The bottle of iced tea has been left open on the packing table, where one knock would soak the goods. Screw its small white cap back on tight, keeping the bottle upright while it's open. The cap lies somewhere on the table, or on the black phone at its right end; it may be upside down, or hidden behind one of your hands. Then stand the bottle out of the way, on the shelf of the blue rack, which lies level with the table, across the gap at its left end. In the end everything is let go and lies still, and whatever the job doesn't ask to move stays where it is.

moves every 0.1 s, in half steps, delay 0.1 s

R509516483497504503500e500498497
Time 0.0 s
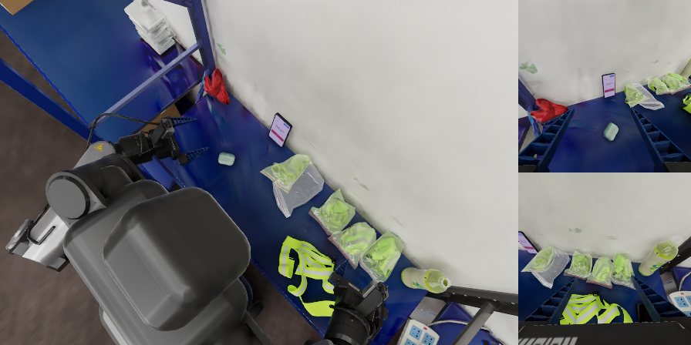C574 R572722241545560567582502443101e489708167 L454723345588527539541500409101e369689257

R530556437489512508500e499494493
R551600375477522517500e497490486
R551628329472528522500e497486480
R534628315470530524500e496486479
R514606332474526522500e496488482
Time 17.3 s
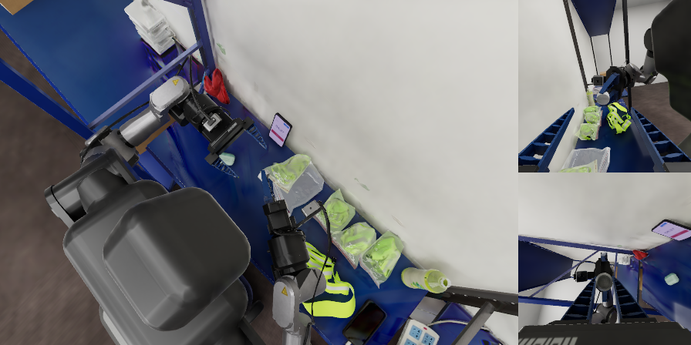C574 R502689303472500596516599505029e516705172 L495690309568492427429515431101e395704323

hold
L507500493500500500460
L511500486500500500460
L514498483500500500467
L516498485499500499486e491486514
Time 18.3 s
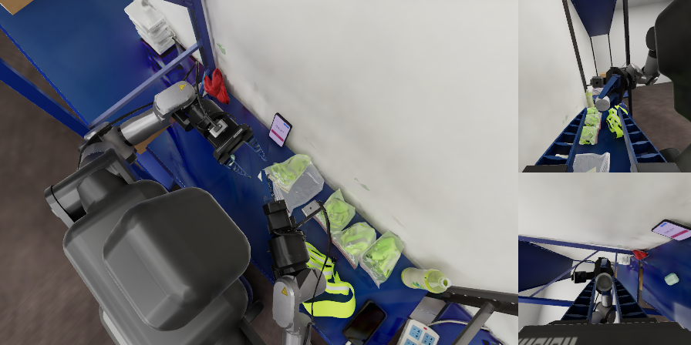C574 R502689303472500596516599505029e516705172 L499690305568492427429515432055e394702325

L509498492e497492508
L509498492e496492510
L506500492
L506498492
L507498493
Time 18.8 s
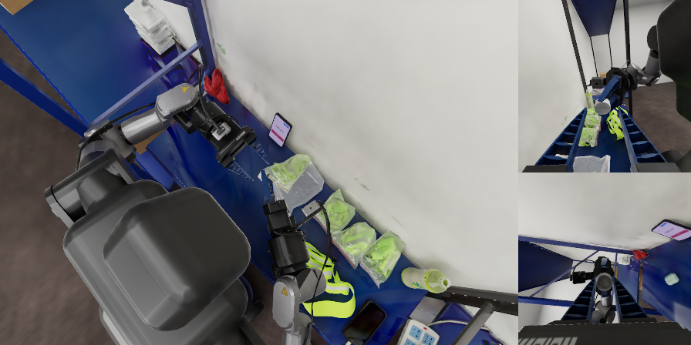C574 R502689303472500596516599505029e516705172 L500690303568492427429515431055e394701326

L507500493
L507500493
L507498493
L507498493
L507498493
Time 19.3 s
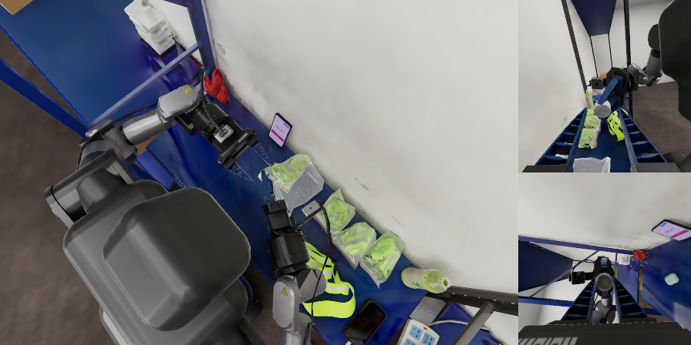C574 R502689303472500596516599505029e516705172 L502690301568492427429515432055e395702326

L507498493
L506498494
L503498497
hold
hold
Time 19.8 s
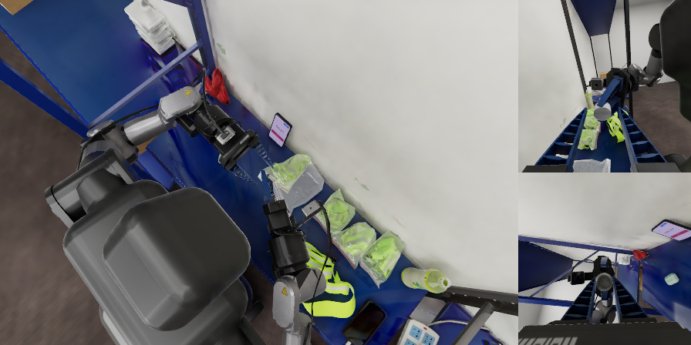C574 R502689303472500596516599505029e516705172 L503690300568492427429515432055e395702326

hold
L503498497500500500460
L504498496500500500460
L503500497500500500460
L501500499500500500471
L501500499500500500472
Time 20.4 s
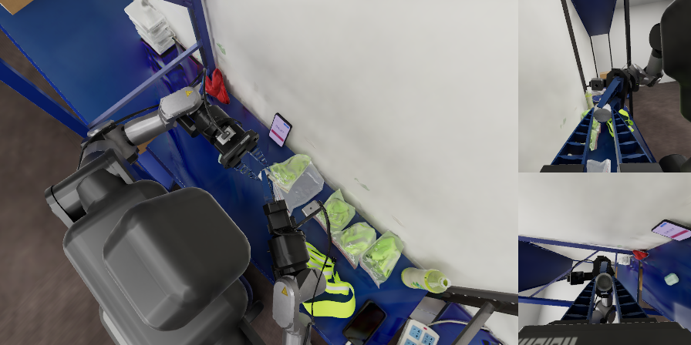C574 R502690303472500596516599505029e516705172 L503690300568492427429515432029e396702326

L501500499500500500472
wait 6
R499500501500500500540
R499500501500500500540
R500500500500500500540
R500500500500500500540
R500500500500500500532
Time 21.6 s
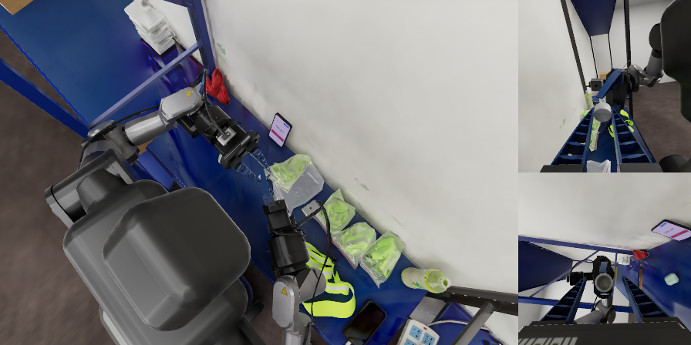C574 R502690303472500596516599505081e516705172 L503690300568492427429515432029e396702326

R500500500500500500519
R500500500500500500506
hold
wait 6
R517506503500506497500e497500500
R564526508500520489500e494500494
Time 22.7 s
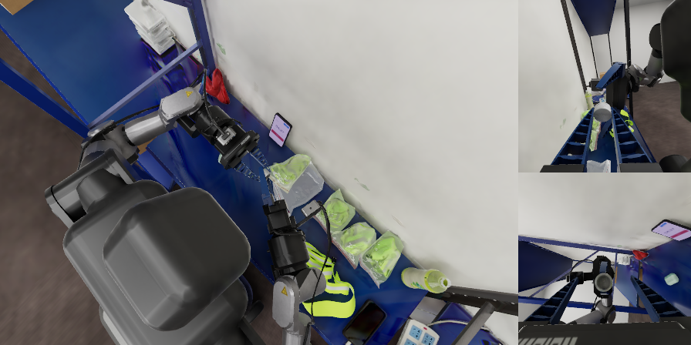C574 R502690303472500596517598505100e515705172 L503690300568492427429515432029e396702326

R627554510500536480500e489498489
R685584497496552470500e483498483
R727606471489564460500e479496479
R750620429483570449500e475494474
R756626381475572440500e473492473
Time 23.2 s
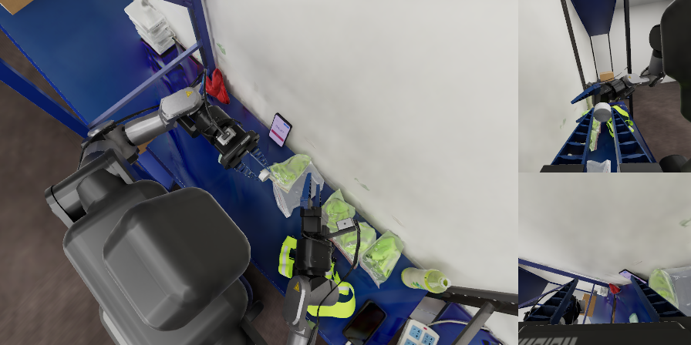C574 R543707300513505599543590490100e512705169 L503690300568492427429515432029e396702326

R743626337467570437500e472490471
R714614301458564435500e472488471
R677598281451558436500e473488473
R638578278450550440500e473488476
R597558293450540449500e476488479
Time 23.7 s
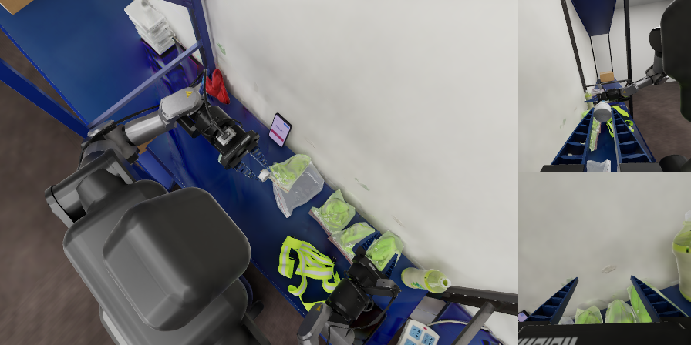C574 R597733256568507573564541435100e506702162 L503690300568492427429515432029e396702326

R562542324454532459500e479490481
R537526366465522470500e485492487
R518516418480512483500e490496493
R507508465492506494500e496498496
R500502492
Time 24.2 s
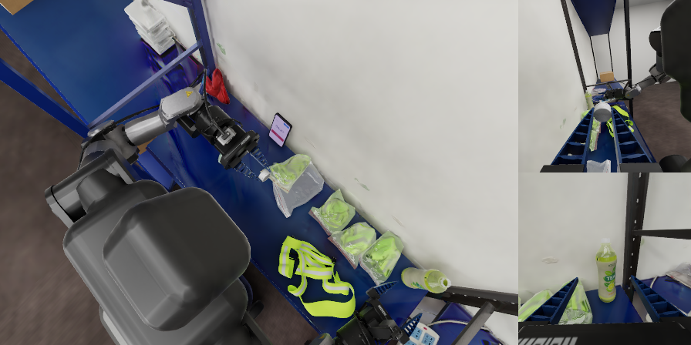C574 R609740223583505555555501417100e502700158 L503690300568492427429515432029e396702326

hold
hold
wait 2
R507506501e507504504
R524514513e524510519
R546520530e546518536
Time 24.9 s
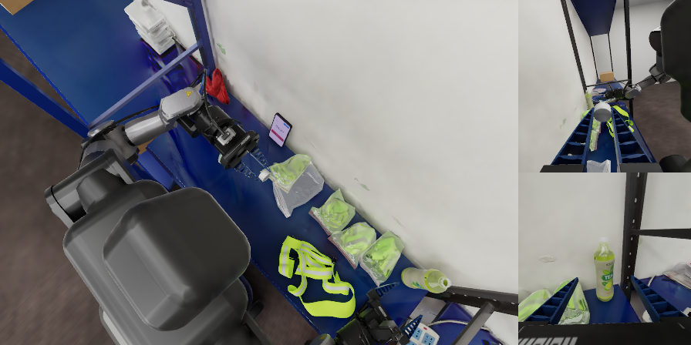C574 R611741222584505554554500416100e503701160 L503690300568492427429515432029e396702326

R563520544e565520551
R574516553e574516561
R577508556e576510566
R574496553e569504564
R562490543e556498554
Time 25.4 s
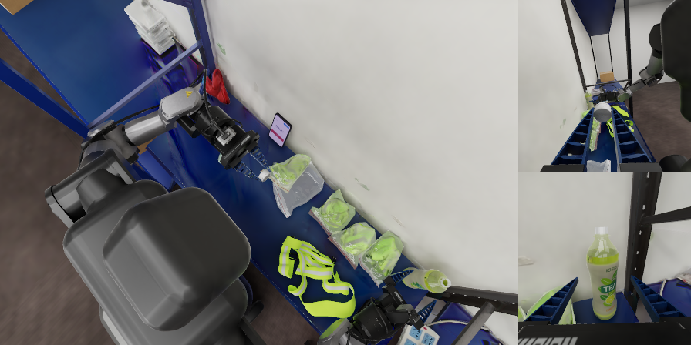C574 R628747233584506554554501416100e518704172 L503690300568492427429515432029e396702326

R541490527e536496534
R517494514e518498516
R504496504
hold
hold
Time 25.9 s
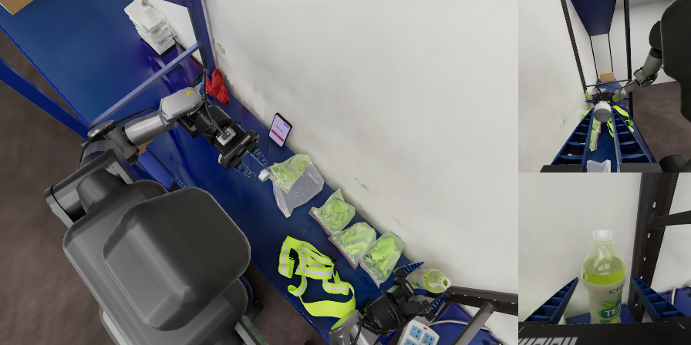C574 R633746237584505554554500416100e524704178 L503690300568492427429515432029e396702326

hold
hold
R500498500501500499460
R500498500501500499460
R501500501500500500460
R500500503500500500460
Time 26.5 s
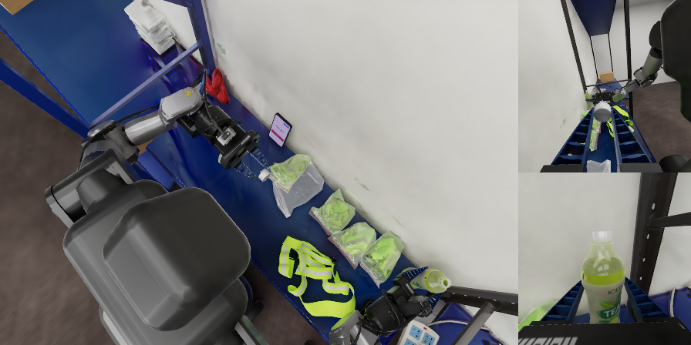C574 R633745237584504554554500416067e524704178 L503690300568492427429515432029e396702326

R500500500500500500460
R500500500500500500460
R500500500500500500460
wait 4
R487470493
R475438483
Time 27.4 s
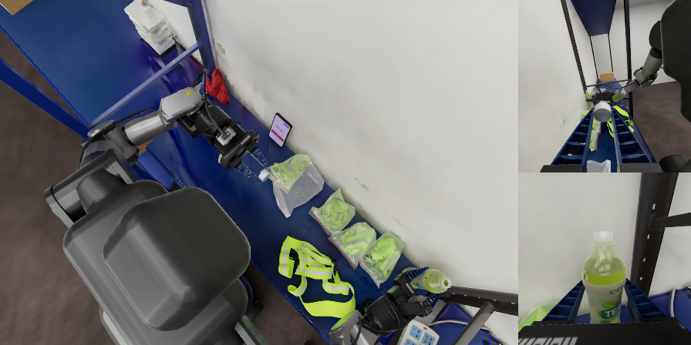C574 R633745237584506554554500416065e523704177 L503690300568492427429515432029e396702326

R454426473503496497490
R444428466503494494490
R452454471500494497490
R469468480
R482470487
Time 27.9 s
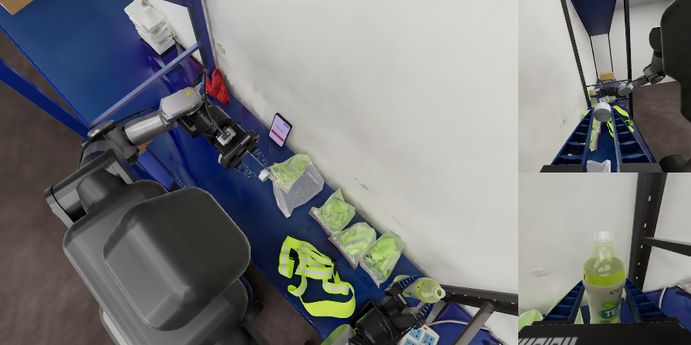C574 R621735231582507557557501418065e512701163 L503690300568492427429515432029e396702326

R486472491
R490478493501498496490
R493478496
R494478497
R494476497504498496490
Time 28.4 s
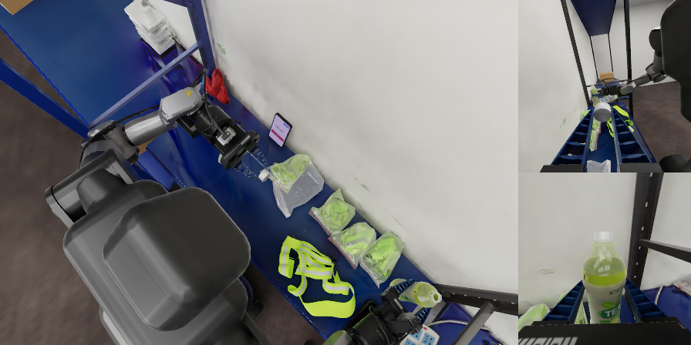C574 R617733229581508558558500419065e508699159 L503690300568492427429515432029e396702326

R496478496
R496478499
R497478500
R500480500
R503482500
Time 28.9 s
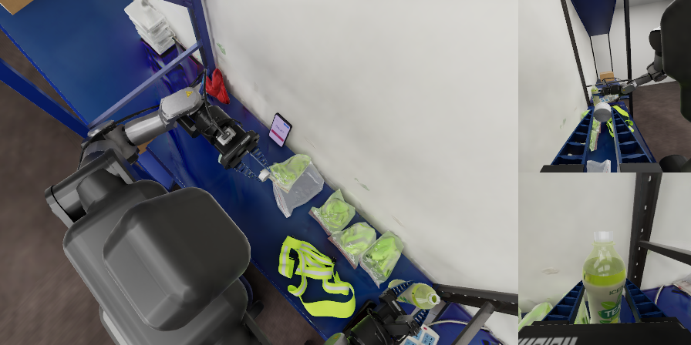C574 R615732228581507559559501419065e507698157 L503690300568492427429515432029e396702326

R504484501
R504482501
R504482501
R501486501
R501492501
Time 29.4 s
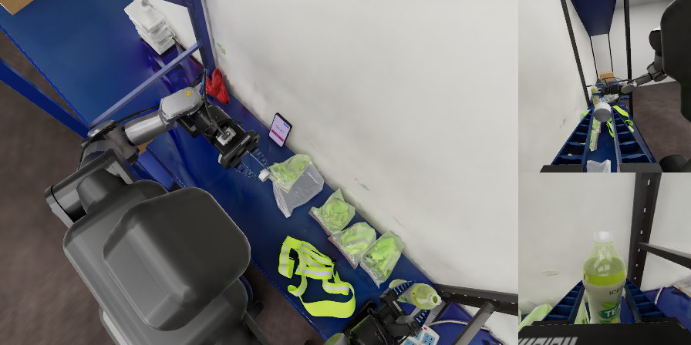C574 R616731228581506559559501419065e507698157 L503690300568492427429515432029e396702326

R501494501
hold
hold
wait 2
R470494507500494500490
R442488515500486500490
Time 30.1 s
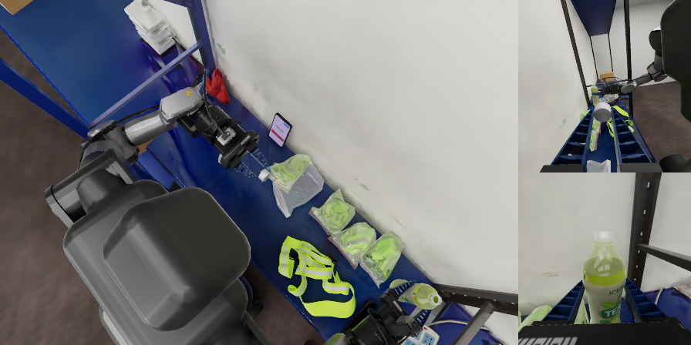C574 R615729228580505559559501420065e507697157 L503690300568492427429515432029e396702326

R426490516500482500490
R450500509497488500490
R450500509499490501490
R438494514499486501490
R425492518499482501490
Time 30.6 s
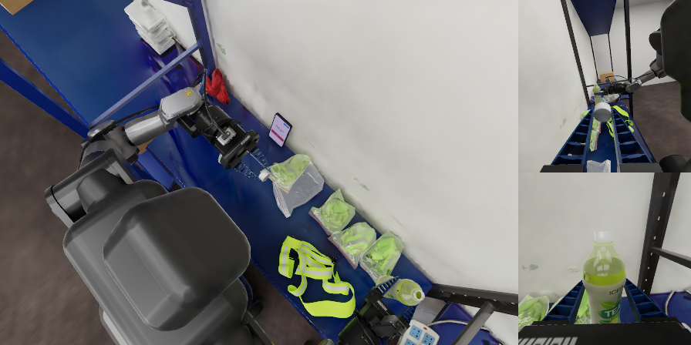C574 R601726232573504568568500427065e503691150 L503690300568492427429515432029e396702326

R450500509499490501490
R450502512499488501490
R438498519499484501490
R426498525499480501490
R455502514500488503490
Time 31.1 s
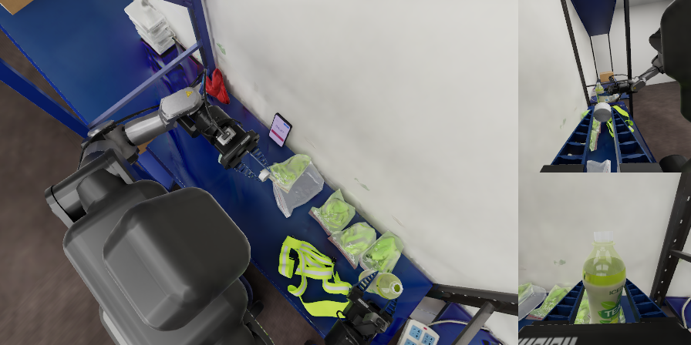C574 R587723237563504577577500437065e501685145 L503690300568492427429515432029e396702326

R456504518499484501490
R440502528499476501490
R436504532499474501490
R439508532499476501490
R436506535499474501490
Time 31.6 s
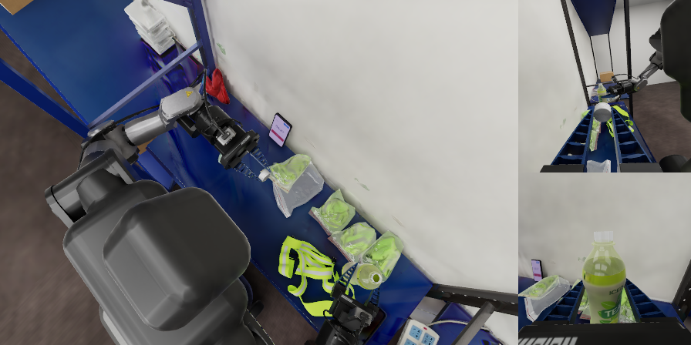C574 R574723243548504587587500451065e505678143 L503690300568492427429515432029e396702326

R439504535500474503490
R440502536499474501490
R437504539499472501490
R440502536501474501490
R440504536500474500490
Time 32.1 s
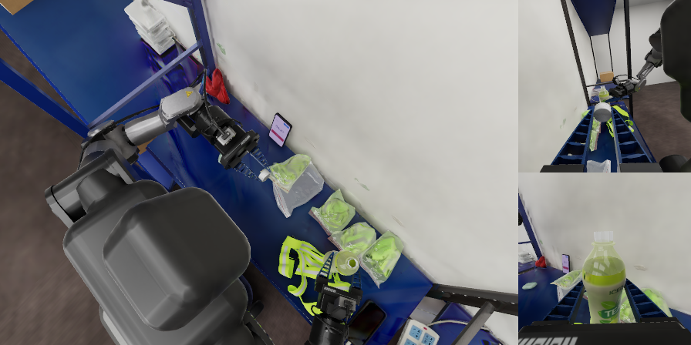C574 R558723252527505596596500473065e513674144 L503690300568492427429515432029e396702326

R437506536499472501490
R442504535499474501490
R442500535500474500490
R436502538500474500490
R440502536501474501490
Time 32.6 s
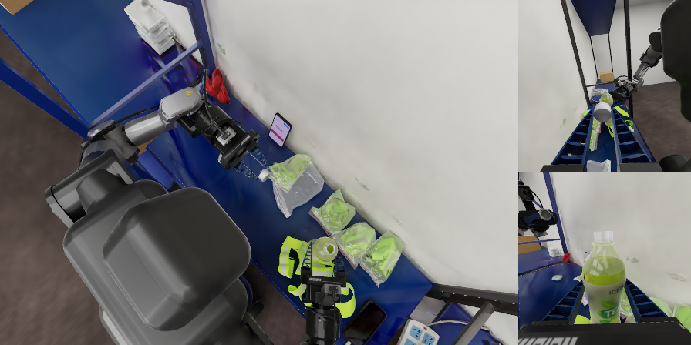C574 R543723261504505600600499497065e522674147 L503690300568492427429515432029e396702326

R440502536500474503490
R439502538499474501490
R442502535500476500490
R442502535500474500490e546502539
R439506538499472501490e553502546
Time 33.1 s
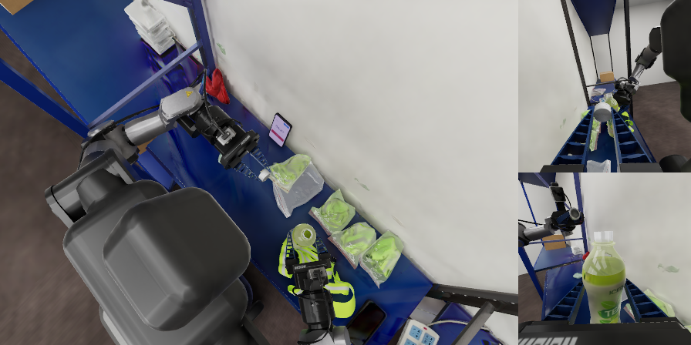C574 R528723270481505598598500519065e529676154 L503690300568492427429515432029e396702326

R445504535500474500490
R445512535500476500490
R442524538500476500490
R450524532500480500490e532518553
R459534529499488501490e525522551
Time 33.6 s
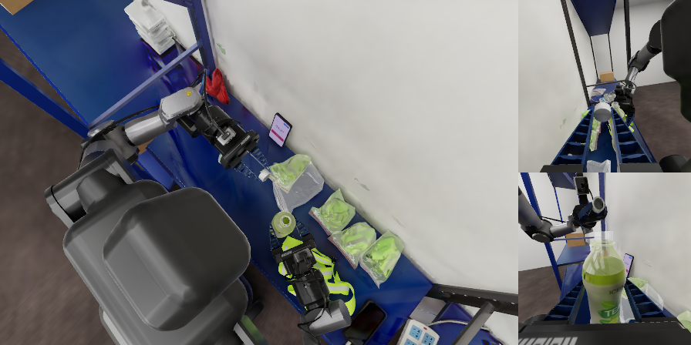C574 R514726279459505591591500541065e538680164 L503690300568492427429515432029e396702326

R459548529499490501490
R457554528499492501490
R470538518
R480534511
R486538508e510514535
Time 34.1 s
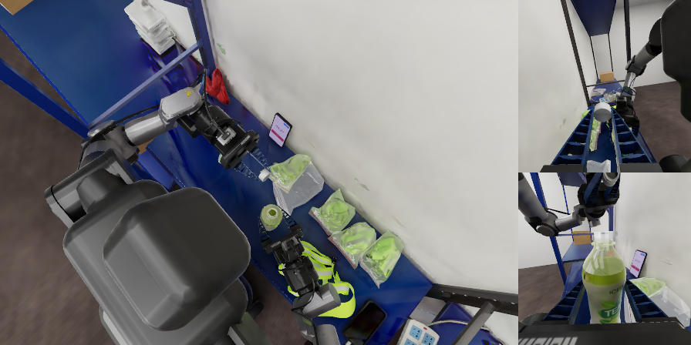C574 R506735285453505588588500547065e540687174 L503690300568492427429515432029e396702326

R486538508499498501490e512510538
R486530506
R487522504
R489520503
R490518501e507506521
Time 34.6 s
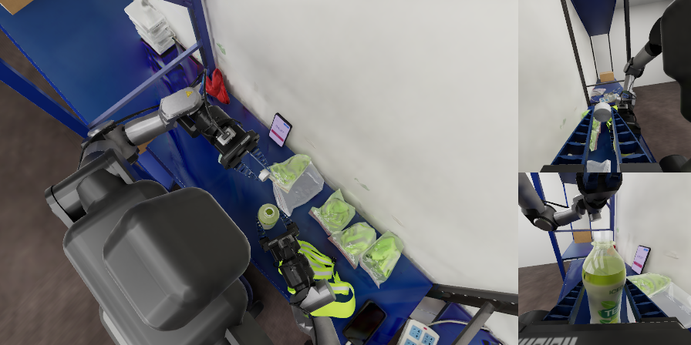C574 R504742286453505588588500547065e541690179 L503690300568492427429515432029e396702326

R490516501e508502523
R490514501499496501490
R491512503
R491512503
R493512501
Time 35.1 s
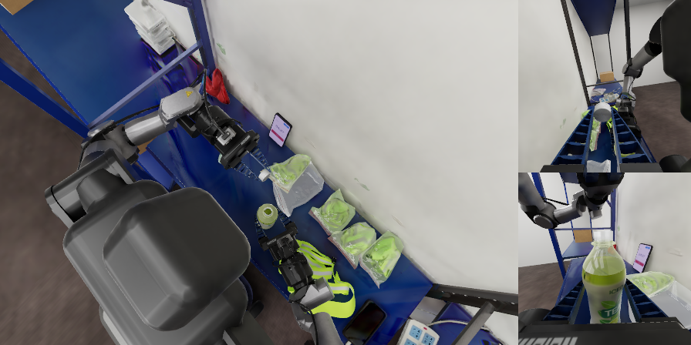C574 R503745287452505588588500548065e542691183 L503690300568492427429515432029e396702326

R493508501
R494506500
R493504499
R493504499
R494504500
R496504499
R496504499
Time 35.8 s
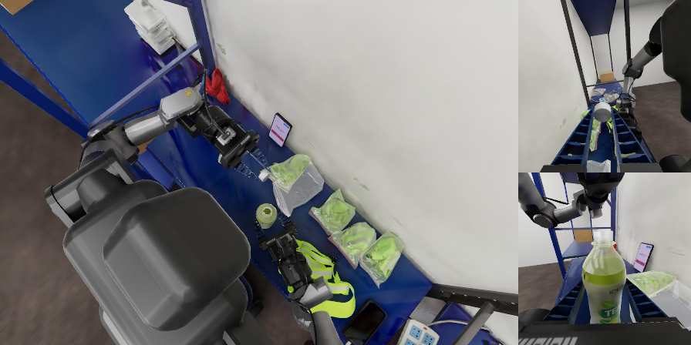C574 R503746287452505587588500548065e541691183 L503690300568492427429515432029e396702326

hold
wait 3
R500502500500500500509
hold
hold
hold
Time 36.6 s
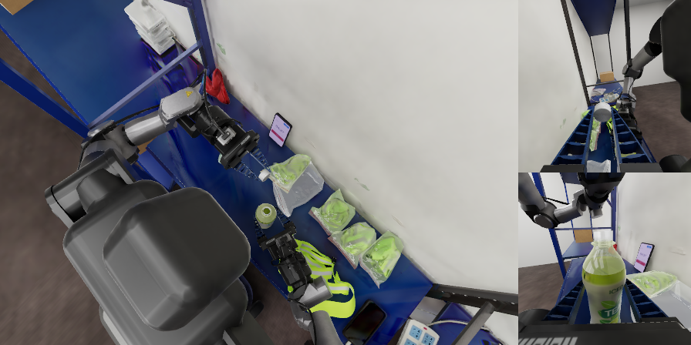C574 R502746287452505587588500548065e541692184 L503690300568492427429515432029e396702327

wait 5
L501500496e501500501
L504498484500506503490e511500506
L509494466500514506490e525500514
L513490451501520507490e541498522
L513490436503526509490e554496526
L512490424504532513490e565492532
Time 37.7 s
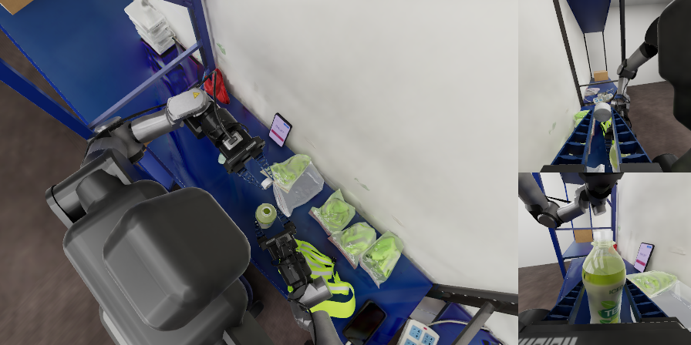C574 R502746287452505587588500548065e541692184 L505689291559496419420510441029e404701331

L511494414507534516490e576486535
L506498410513536518490e583478536
L499506405520538523490e590470535
L492512407525538526490e596460535
L485522414531536529490e597450531
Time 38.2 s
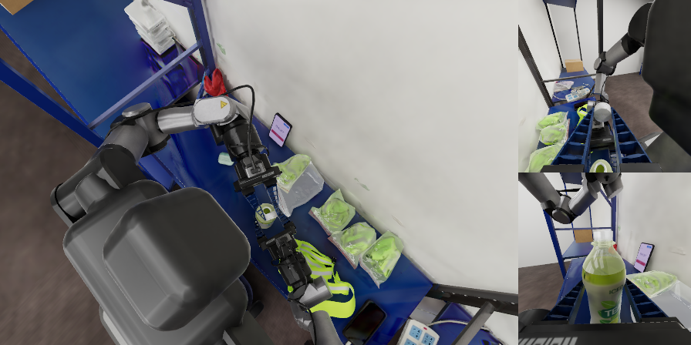C574 R502746287452505587588500548065e541692184 L506689271534514407406498466029e421696338

L479534425537532529490e599440526
L477542439545528529490e597430519
L474552456551524529490e595422514
L478556474556518526490e590414506
L482560496559512523490e583410499
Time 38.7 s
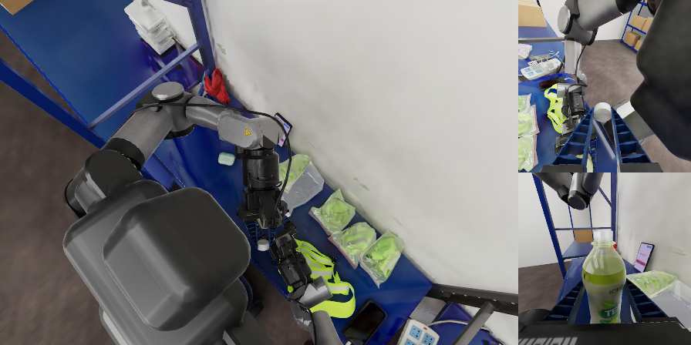C574 R502746287452505587588500548065e541692184 L501700256503553415404479484029e444680343

L487556515561506519490e574406492
L494554534562498515490e564406488
L500548548564494510490e555406482
L505538559561492505490e547410476
L512526564557490501490e538414473
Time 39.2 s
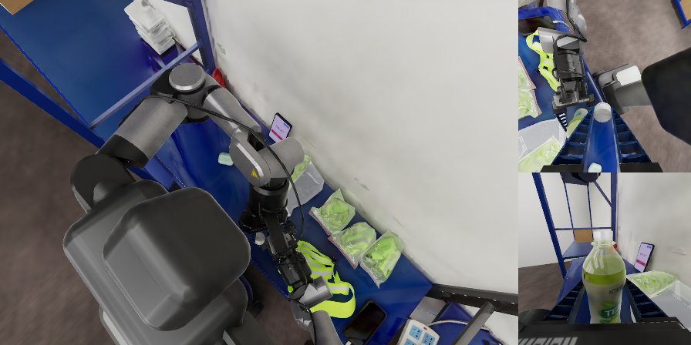C574 R502746287452505587588500548065e541692184 L499714264492588454408476469029e461657341

L516518568552488499490e531422472
L519508565547486496490e523430472
L519502560538486493490e516442476
L517498548531490495490e510454479
L511496537524494496490e509466483
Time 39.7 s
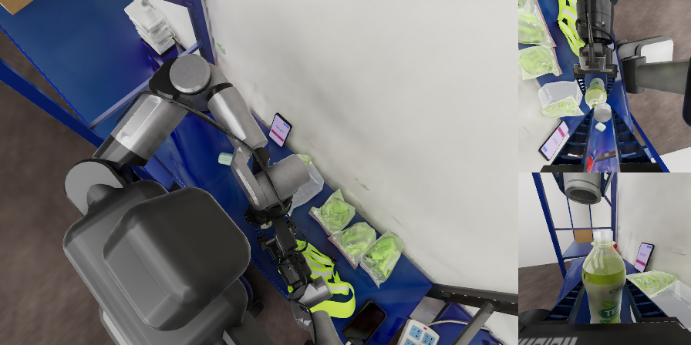C574 R502746287452505587588500548065e541692184 L503717280498600491413494451029e467640335

L508496523514496497490e504480490
L503498509e500492497
hold
hold
hold
